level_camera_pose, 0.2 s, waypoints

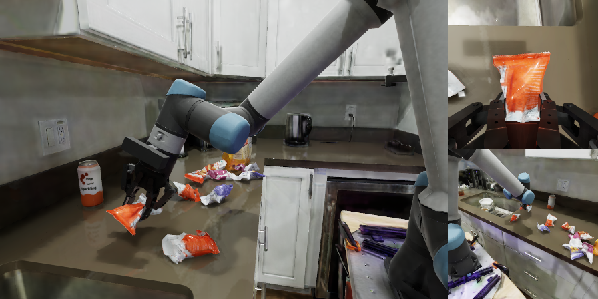R -198 250 506, -42 90 -9, -88 -38 30, 35. Camera 321, 0 21 98, 100 -1 0
R451563376458590491412462530035

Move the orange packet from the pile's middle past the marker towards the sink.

R451566376459591491412463531000
